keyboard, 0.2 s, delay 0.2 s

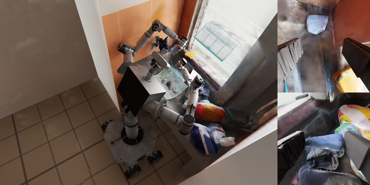R 567 1282 905, 77 51 -37, -49 10 -87, 66. L 397 1241 1337, 15 74 66, 82 -46 34, 69. Camera 1440, 0 84 55, 100 0 0

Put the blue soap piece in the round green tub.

R> a29 f14 s24 i2 e12 j4 x4 L> a2 f24 w17 q1 j2
